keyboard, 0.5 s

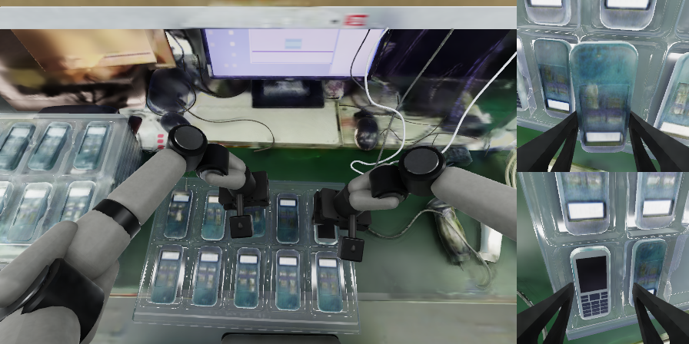R 150 636 220, -22 97 -5, -97 -21 9, 64. L -19 637 263, 21 98 -6, -98 21 -2, 52. Camera 700, -1 88 48, 100 1 0

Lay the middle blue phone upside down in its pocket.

R> a16 r44 s6 k4 e4 j18 z8 L> d11 r40 s9 k5 q5 l18 x10
